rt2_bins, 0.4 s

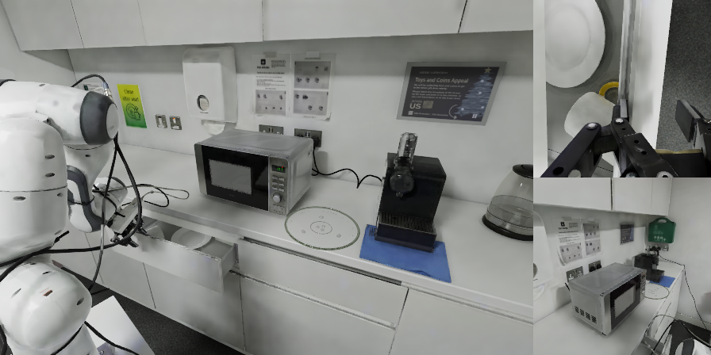R 323 405 -72, 43 -2 -90, -85 -34 -40, 49. Camera 38 -539 580, 67 61 -42, 67 -74 -1

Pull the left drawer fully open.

0 91 117 130 113 142 124 111
